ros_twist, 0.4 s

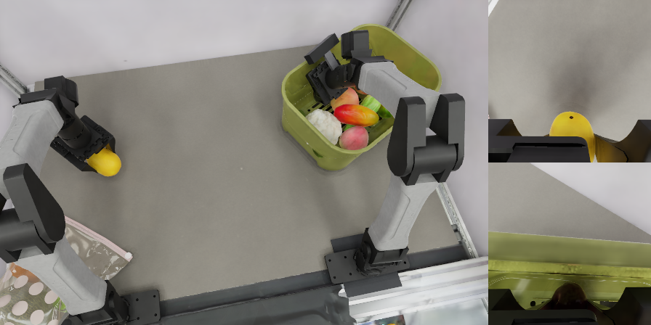R 473 -324 48, 53 23 -82, 52 -85 10, 47. L 369 307 61, 7 11 -99, 68 -73 -3, 58. Camera -10 10 826, 37 -8 -92, -19 -98 1

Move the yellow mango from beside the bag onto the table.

right_twist: {linear: {x: 0.000, y: 0.000, z: 0.000}, angular: {x: 0.00, y: 0.00, z: 0.00}}
right_gripper: {position: 0.003}
left_twist: {linear: {x: -0.042, y: -0.141, z: 0.002}, angular: {x: 0.00, y: 0.00, z: 0.01}}
left_gripper: {position: 0.018}
